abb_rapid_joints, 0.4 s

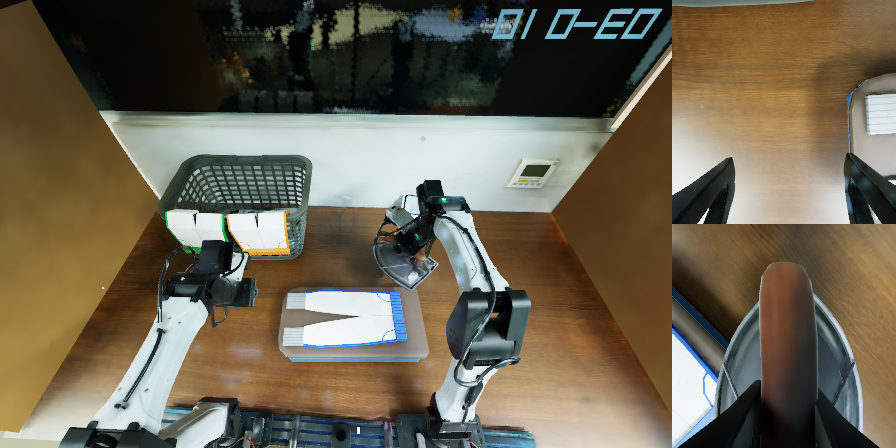R joints 2 107 101 -69 -16 -39, 415 -189 197, 27 28 -92, 70 -72 -2, 29. L joints -2 68 61 -57 0 0, 278 240 184, 42 -1 -91, -4 -100 -1, 67. Camera -63 -19 862, 65 2 -76, 1 -100 -2
T_ROB_R: MoveAbsJ [1.5,106.5,101.5,-68.8,-15.7,-39.4], vmax, fine, tool0;
T_ROB_R: g_MoveTo 28.8;
T_ROB_L: MoveAbsJ [-2.5,68.4,60.8,-57.1,-0.4,0.4], vmax, fine, tool0;
T_ROB_L: g_MoveTo 66.8;

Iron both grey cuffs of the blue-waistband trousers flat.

T_ROB_R: MoveAbsJ [-5.0,103.8,101.1,-65.8,-18.1,-35.4], vmax, fine, tool0;
T_ROB_R: g_MoveTo 0.0;
T_ROB_L: MoveAbsJ [-17.1,68.3,59.1,-56.5,-7.5,-15.1], vmax, fine, tool0;
T_ROB_L: g_MoveTo 66.9;
